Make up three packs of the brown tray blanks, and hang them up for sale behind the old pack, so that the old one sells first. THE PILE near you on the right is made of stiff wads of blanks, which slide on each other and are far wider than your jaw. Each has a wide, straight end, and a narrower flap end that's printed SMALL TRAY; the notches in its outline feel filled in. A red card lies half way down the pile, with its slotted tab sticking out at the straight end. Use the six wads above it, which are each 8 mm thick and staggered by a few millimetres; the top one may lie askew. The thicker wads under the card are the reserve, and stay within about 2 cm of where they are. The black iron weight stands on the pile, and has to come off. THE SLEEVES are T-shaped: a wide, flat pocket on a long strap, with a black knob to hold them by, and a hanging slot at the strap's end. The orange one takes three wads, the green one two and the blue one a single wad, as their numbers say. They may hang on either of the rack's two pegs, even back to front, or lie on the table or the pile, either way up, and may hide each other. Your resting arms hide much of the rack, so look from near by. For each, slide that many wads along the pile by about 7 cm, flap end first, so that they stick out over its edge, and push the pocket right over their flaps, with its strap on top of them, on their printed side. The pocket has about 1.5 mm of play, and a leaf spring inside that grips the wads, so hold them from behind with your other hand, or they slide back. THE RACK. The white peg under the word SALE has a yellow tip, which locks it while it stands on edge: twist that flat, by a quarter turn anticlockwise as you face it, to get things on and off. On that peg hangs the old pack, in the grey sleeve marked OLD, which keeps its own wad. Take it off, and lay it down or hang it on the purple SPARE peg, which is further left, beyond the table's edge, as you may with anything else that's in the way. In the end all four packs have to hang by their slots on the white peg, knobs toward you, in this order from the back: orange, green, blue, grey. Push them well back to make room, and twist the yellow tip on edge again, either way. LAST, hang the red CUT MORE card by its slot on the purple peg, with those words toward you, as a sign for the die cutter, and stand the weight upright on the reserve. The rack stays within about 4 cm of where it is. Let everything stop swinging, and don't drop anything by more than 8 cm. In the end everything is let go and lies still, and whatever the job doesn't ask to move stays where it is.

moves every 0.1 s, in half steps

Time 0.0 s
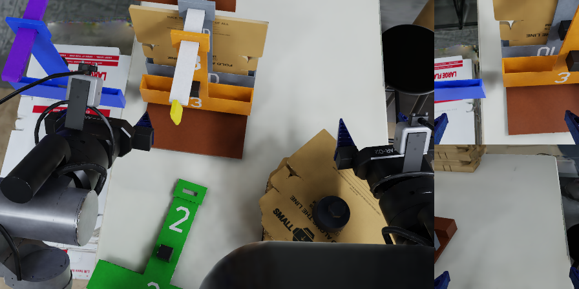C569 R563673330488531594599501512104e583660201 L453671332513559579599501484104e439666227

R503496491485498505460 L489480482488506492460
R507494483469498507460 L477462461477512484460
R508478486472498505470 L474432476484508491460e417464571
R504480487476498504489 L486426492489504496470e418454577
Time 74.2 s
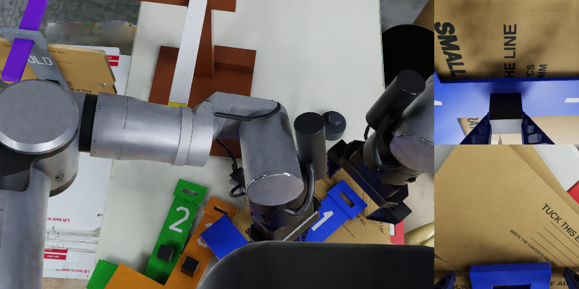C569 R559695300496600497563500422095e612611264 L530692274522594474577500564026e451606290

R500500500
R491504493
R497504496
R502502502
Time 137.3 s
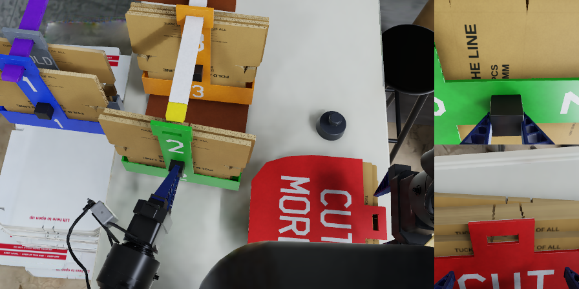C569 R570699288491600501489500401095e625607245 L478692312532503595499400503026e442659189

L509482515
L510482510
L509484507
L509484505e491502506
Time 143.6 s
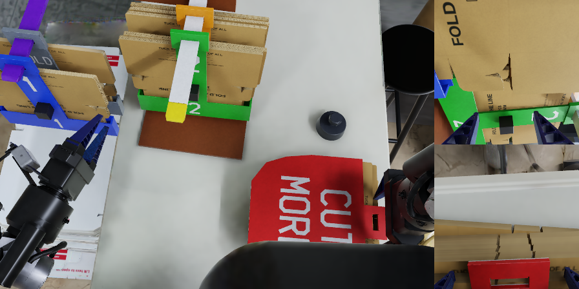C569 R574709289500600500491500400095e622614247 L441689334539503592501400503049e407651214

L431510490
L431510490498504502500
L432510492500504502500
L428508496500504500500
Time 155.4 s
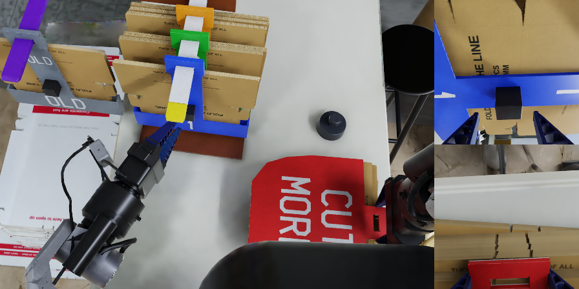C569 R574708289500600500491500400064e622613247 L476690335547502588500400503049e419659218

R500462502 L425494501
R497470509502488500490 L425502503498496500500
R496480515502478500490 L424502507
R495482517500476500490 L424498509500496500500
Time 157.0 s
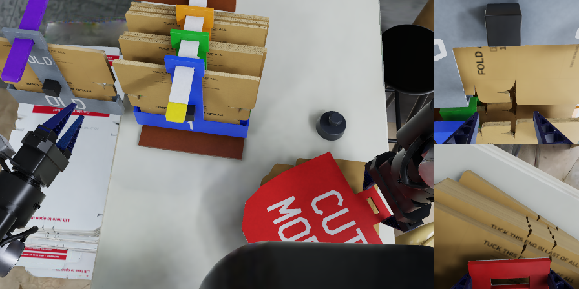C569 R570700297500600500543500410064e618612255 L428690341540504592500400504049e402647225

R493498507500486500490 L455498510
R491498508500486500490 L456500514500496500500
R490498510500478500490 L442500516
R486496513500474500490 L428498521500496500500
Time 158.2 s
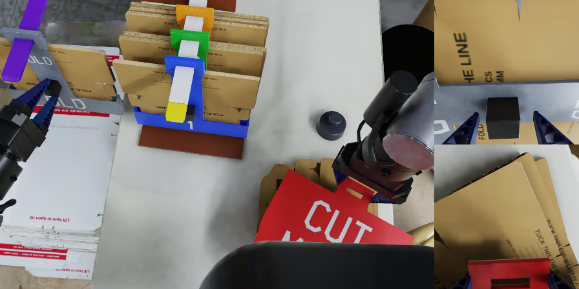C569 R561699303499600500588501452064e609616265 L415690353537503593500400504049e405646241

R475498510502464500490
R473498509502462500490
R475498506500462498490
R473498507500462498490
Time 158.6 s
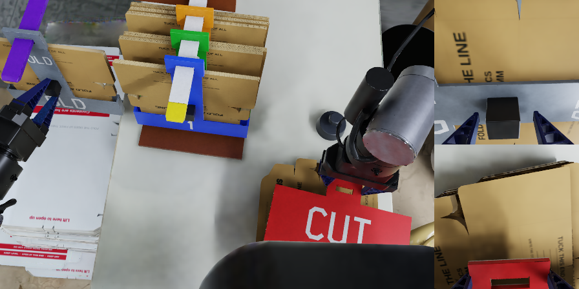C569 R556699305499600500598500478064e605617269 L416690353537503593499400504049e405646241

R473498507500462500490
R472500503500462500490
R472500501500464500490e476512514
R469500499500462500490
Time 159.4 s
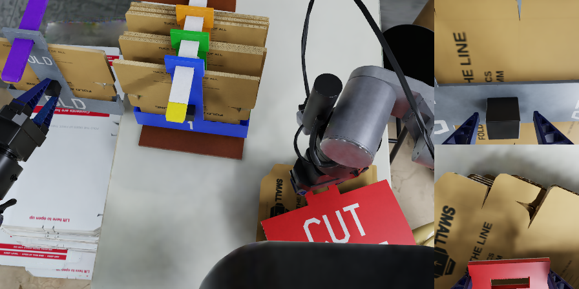C569 R543699305499600500594501534064e596619275 L416690353537503593499400504049e405646241

R466500494500462500490
R466500494500462500490
R466500492500462498490
R466502492502462498490
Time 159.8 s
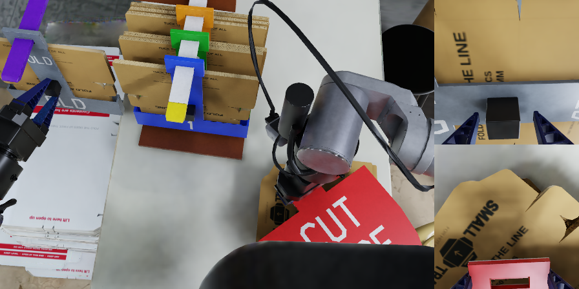C569 R536700303500600499581501559064e590619278 L416690353537503593499400504049e405646241

R466502492502462500490
R463502488500462500490
R461502488500462500490
R463502488500462500490
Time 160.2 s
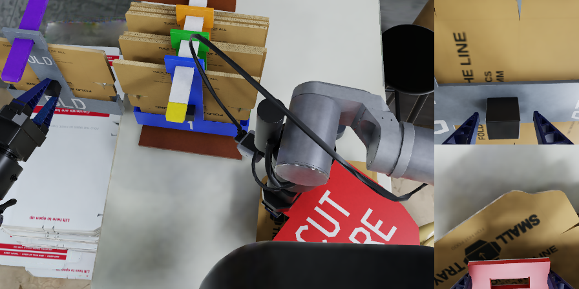C569 R528700300499600499561501579064e585620280 L416690353537503593499400504049e405646241

R465502488502462500490
R463502486502462500490
R460502483500462500490
R463502486500464500490
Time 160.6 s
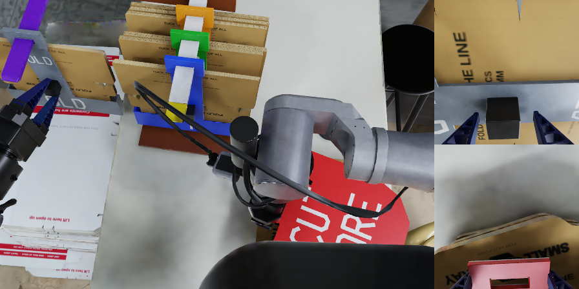C569 R521701297499600499536501593064e579620282 L416690353537503593499400504049e405646241

R470502489502470500490
R474502492502476500490
R485500495500486500490
R487500498500490498490
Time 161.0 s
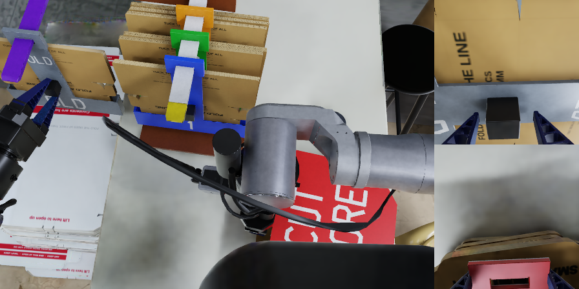C569 R516701295500600499522501597064e575620283 L416690353537503593499400504049e405646241

R487500498500488498490e485488507
R487500496500488500490e487488506
R489500498502490500490
R487500494502488500490
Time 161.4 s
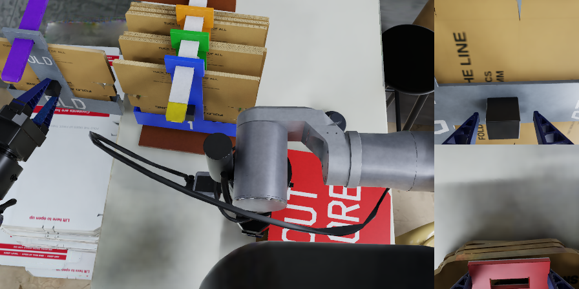C569 R514702294500600499515501599064e573619284 L416690353537503593499400504049e405646241

R487500494500488500490
R489500498500490500490
R494500501
hold
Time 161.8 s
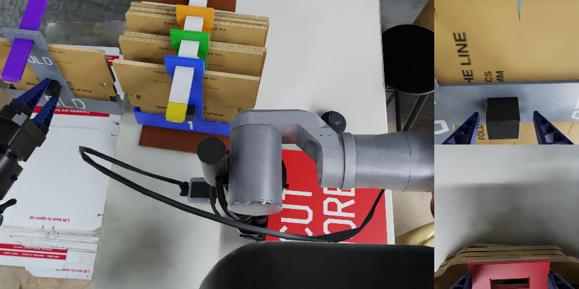C569 R513702293500600499510501600064e571619284 L416690353537503593499400504049e405646241

hold
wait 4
R500514500
R500528500
R503536495
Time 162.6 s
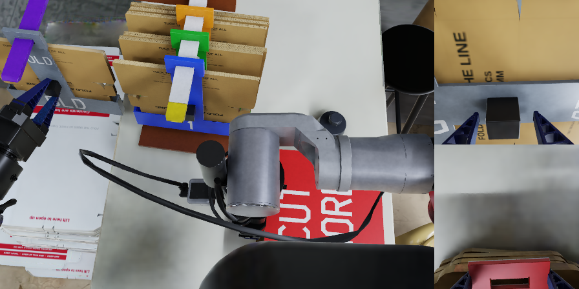C569 R512705294500600500509500600064e571620284 L416690353537503593499400504049e405646241

R505536495
R511524496
R517510495
R522502498
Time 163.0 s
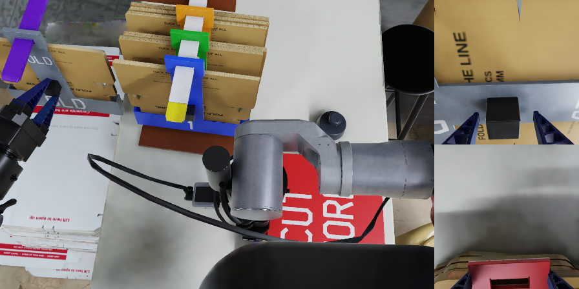C569 R515709294500600500509500600064e572622283 L416690353537503593499400504049e405646241

R522502496
R522502496
R526502496
R520502497
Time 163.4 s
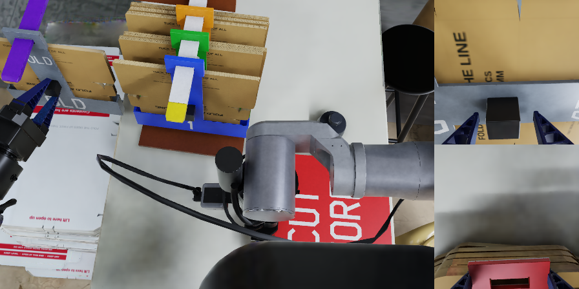C569 R518709293499600500509500600064e575622282 L416690353537503593499400504049e405646241

R512502498
R498502498
R490502500
R486500500
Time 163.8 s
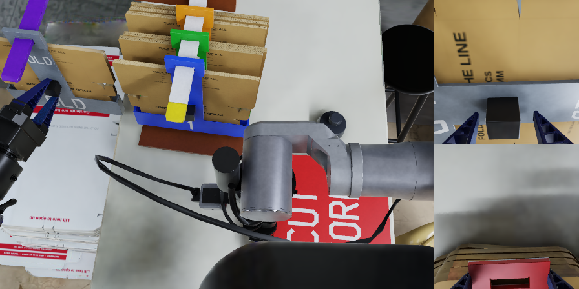C569 R516709293500600500509500600064e574622282 L416690353537503593499400504049e405646241

R488498500
R488498500
R488498500
R490500502
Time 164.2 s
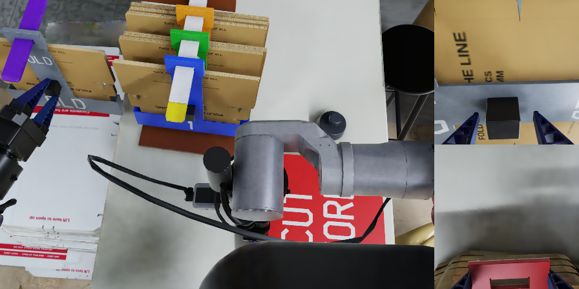C569 R514709293500600500509500600064e572622283 L416690353537503593499400504049e405646241

R492504501
R496502501
hold
hold
hold
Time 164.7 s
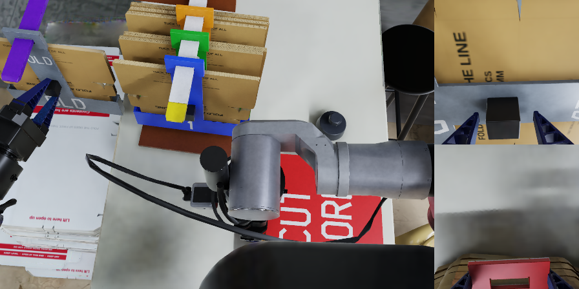C569 R513709294500600500509500600064e571623283 L416690353537503593499400504049e405646241

R500500500500500500521 L500500500500500500460
R500500500500500500521 L500500500500500500460
R500500500500500500517 L500500500500500500473
L498498500500500500483
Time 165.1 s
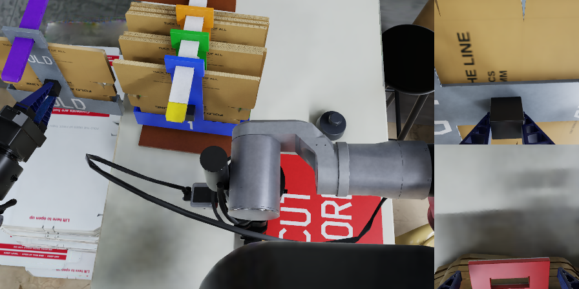C569 R513709294500600500509500600084e571623283 L416690353537504593500400504026e405646241

L498498500500500500483
L500498500500500500483
hold
R500470500
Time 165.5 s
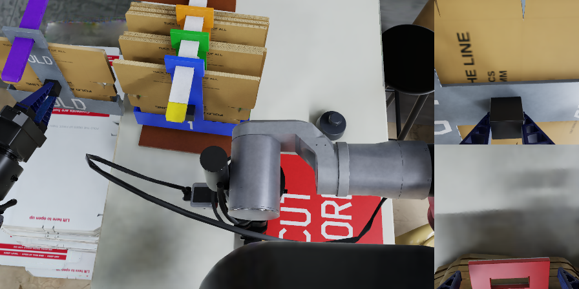C569 R513708293500600499509501600084e571622283 L416690353537504593500400504026e405646241

R502440502500504500500
R501454506
R513482516505514503500 L495498470
R529492525507528505500 L490500441
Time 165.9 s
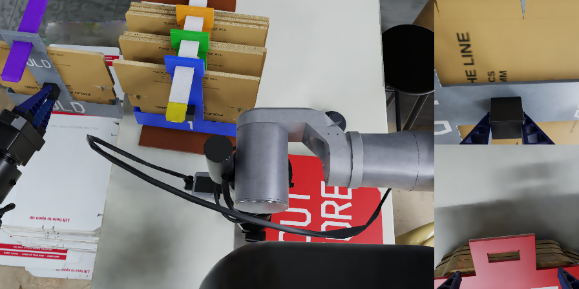C569 R515701296499600502517499598084e574618284 L415690349537504593499400504026e404646237

R524494522505522503500 L491500449
R522498519505522503500 L495500448
R529500525507530505500 L493498438
R526500520505522505500 L491500449
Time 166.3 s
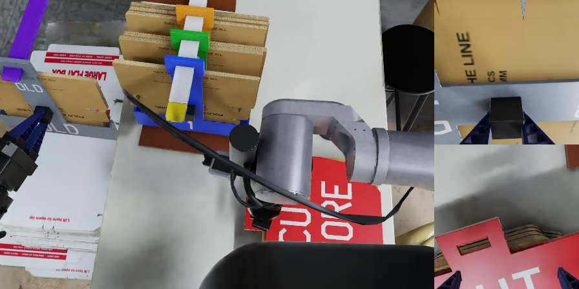C569 R520700301497600507535495594084e580618282 L413691338537504593499400505026e400645225

R523500518505522505500 L493498448
R528500523507530505500 L493498436
R524500520505524503500 L493500446
R519500517503518504500 L525498471
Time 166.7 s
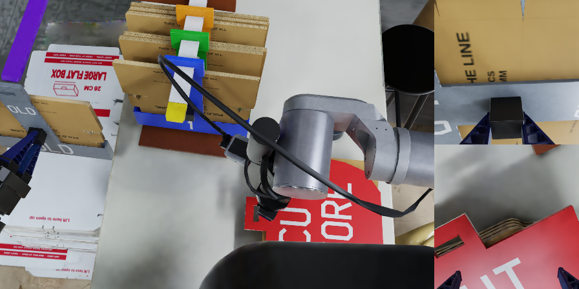C569 R525700305495599511550493586084e585618281 L413691327537504593500400505026e399643216

R522500521505522503500 L558494484
R526500522505526503500 L576498481
R516502511503516504500e516510489 L545498488
R517502513503514504500e516512489 L545498488
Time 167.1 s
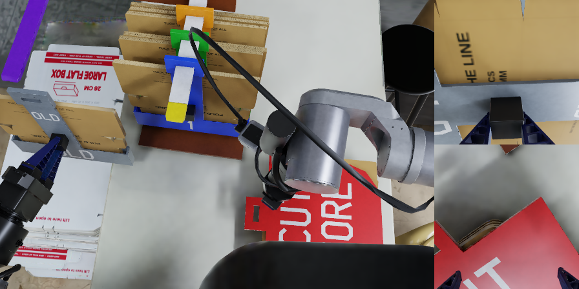C569 R529700309494599515562492578084e589619279 L424690324537504593500400504026e401644210

R521500517505520503500 L558500484
R526500524505526503500 L575498479
R516500511503516504500 L545498488
R517500515504516501500 L545498488
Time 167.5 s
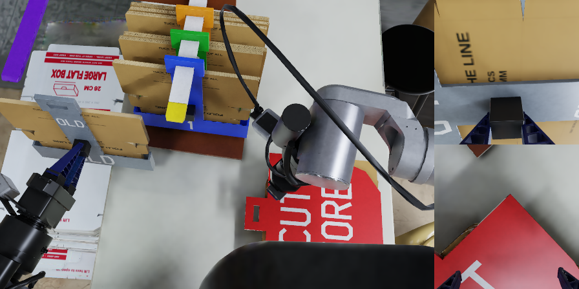C569 R532699313495598519573491568084e592619277 L435690321537504593500400504026e404647205

R520502519505520503500 L560502483
R526502522505524505500 L576498481502502500490
R519502513502516502500 L547498488
R517502513502516502500 L547500488
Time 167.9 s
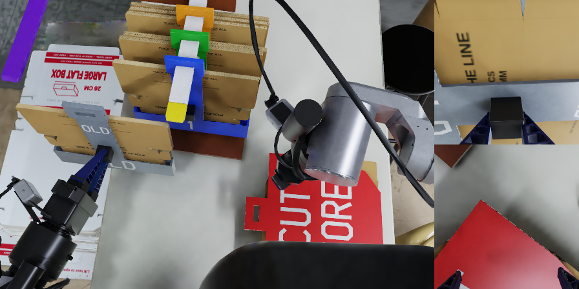C569 R536699317495597523581491558084e594619276 L446690319538504593500400504026e409649201

R520500521505522503500 L560502483
R526502524505526503500 L575498479
R517502513502516502500 L546498486
R517502513502514502500 L549496487
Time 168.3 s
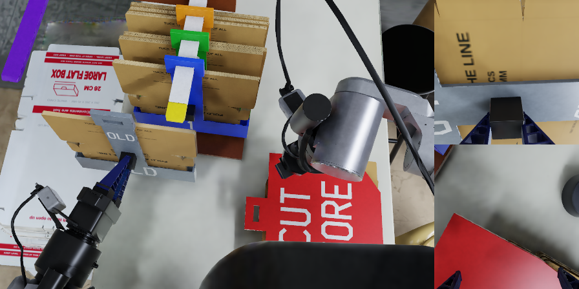C569 R539699321497597526589491546084e595620275 L457691316538504593500400504026e415652197

R520504521505522503500 L562498485
R525504526505526503500 L578496480
R517504513503516504500 L547498488
R517504515505516503500 L547498490502500500490
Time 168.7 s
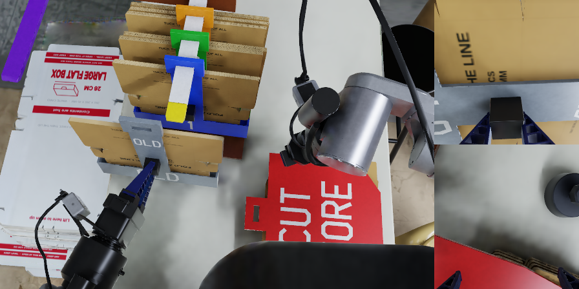C569 R542699324498596529594492534084e596620274 L468690313538503593500400504026e421654194

R520506519505522503500 L563498489
R525506524505524503500 L577496485e541514491
R517504513502514502500 L545496492e520508499
R522506519504522501500 L522498510
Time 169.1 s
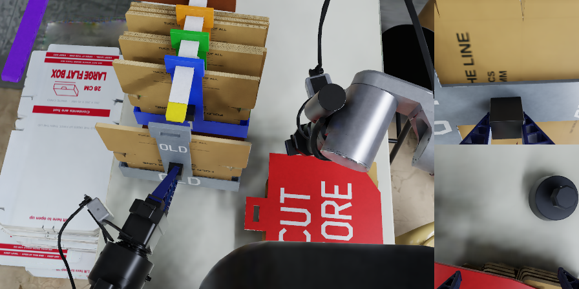C569 R546700329501594533598493518084e597621273 L479690311537503593501400503026e427657192

R530510531507534503500 L513498526
R532514535507536505500e495524493 L510496521
R531516535507538505500e492526491 L503498508
R529518529505536505500
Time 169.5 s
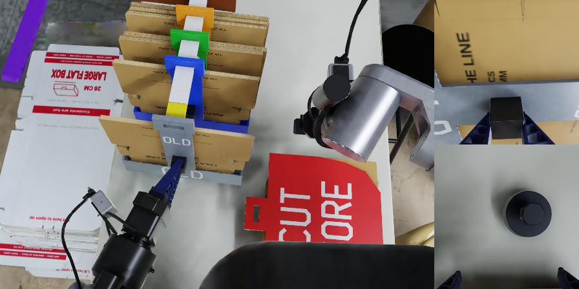C569 R552702336507593537600496492084e596625272 L480690314538503593501400503026e428658195

R525516526505528503500
R520512521505524503500
R510508510502514502500
R510508508502510502500
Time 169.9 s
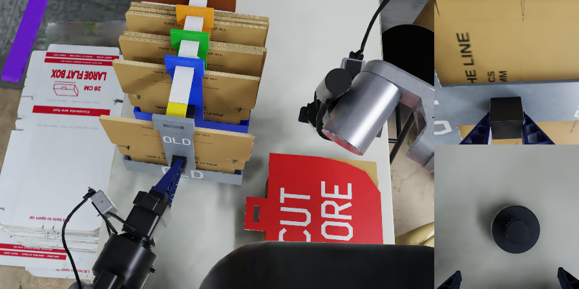C569 R556704340511592539597498478084e594626272 L480690314538503593500400503026e428658195

R510508510502512502500
R512508508502512502500
R510508508502510502500
R509508507502510500500
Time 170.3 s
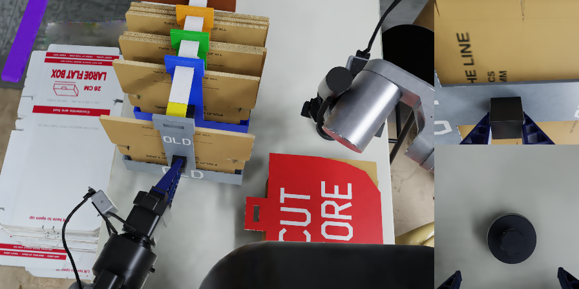C569 R557705343513591540595500470084e593627272 L480690314538503593500400503026e428658195

R507506507502510500500
R507506507500510502500
R507504505500506502500
R504502501
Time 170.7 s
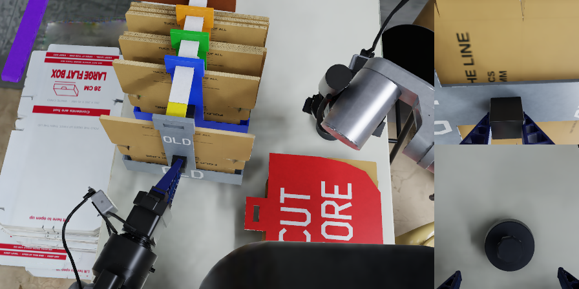C569 R558706344514591540594501466084e592628273 L480690314538503593500400503026e428658195

hold
hold
hold
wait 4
L501500508504502499490
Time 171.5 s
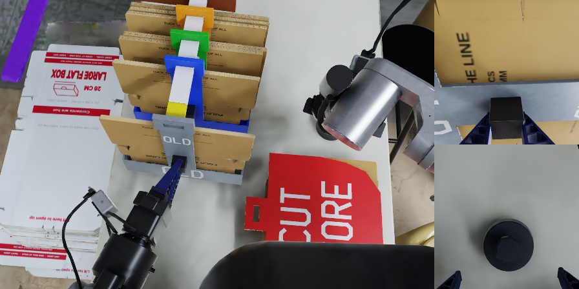C569 R559706344514591540594501465084e593628272 L480690315538502593500400503026e428658196

L502500514506502497490
L505500528
L507502537
L505498542
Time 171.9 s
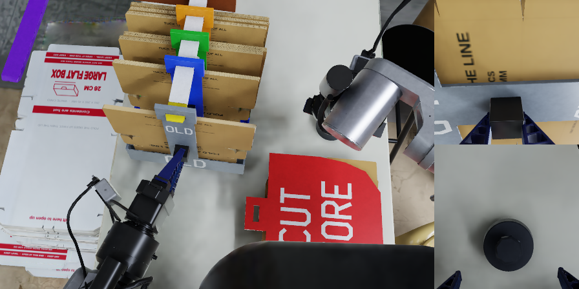C569 R559706344514591540594501465084e593628272 L481690321538500592499400501026e429661201

L504500536
L503500530498500500490
L502500524
L501498520
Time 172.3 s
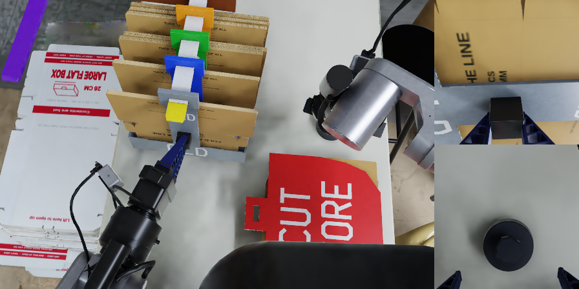C569 R559706344514591540594501465084e593628272 L482690327539501592500400501026e429662206

L501500516
L502500514
L502502512498500500490
L500500512
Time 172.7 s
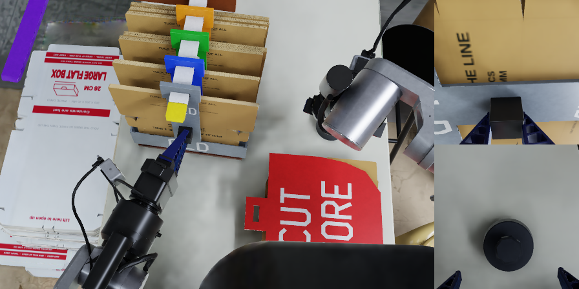C569 R559706344514591540594501465084e593628272 L482691329539502592500400502026e429663208

L500500512
L499500508
hold
hold
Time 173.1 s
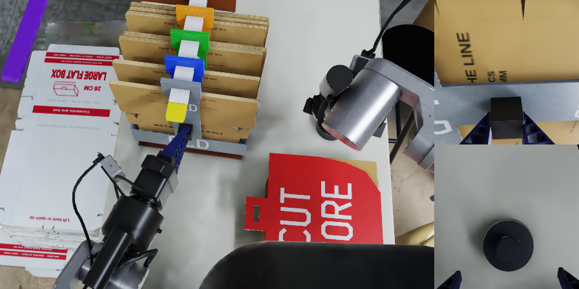C569 R559706344514591540594501465084e593628272 L482691331539502592500400502026e429663210

hold
hold
L500500500498500500524
L500500500500500500524
L500502500500500500518
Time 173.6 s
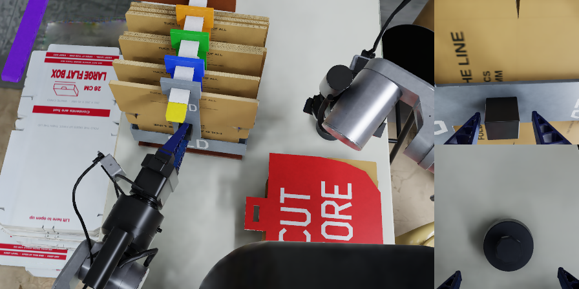C569 R559706344514591540594501465084e593628272 L482690331539501592499400502048e429663210

L498506498
hold
hold
hold
L489500473
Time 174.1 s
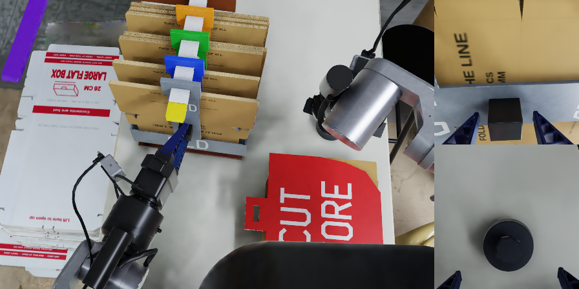C569 R559706344514591540594501465084e593628272 L482690330539502592500400502049e428662209

L479496447
L484468446502516500500
L494436456504530497500
L502418465506534499500
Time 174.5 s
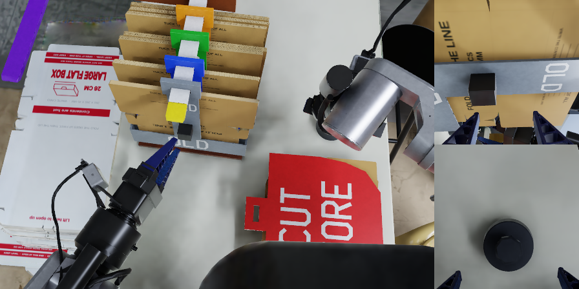C569 R559706344514591540594501465084e593628272 L478684321548502588499400502049e416656205

L509416468506534499500
L509412472504534499500
L510412476504536499500
L513410483502536502500
